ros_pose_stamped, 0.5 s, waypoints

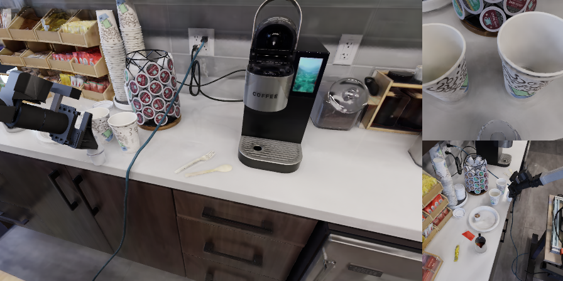R 429 -70 80, 74 -12 -66, -15 -99 0, 66. Camera 70 -580 453, 77 24 -59, 30 -95 0
pose: {position: {x: 0.4291, y: -0.0704, z: 0.0798}, orientation: {x: 0.908, y: -0.070, z: 0.411, w: 0.032}}
gripper: {position: 0.0657}

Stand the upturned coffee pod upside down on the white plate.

pose: {position: {x: 0.4388, y: -0.0728, z: 0.0713}, orientation: {x: 0.910, y: -0.074, z: 0.407, w: 0.035}}
gripper: {position: 0.0655}
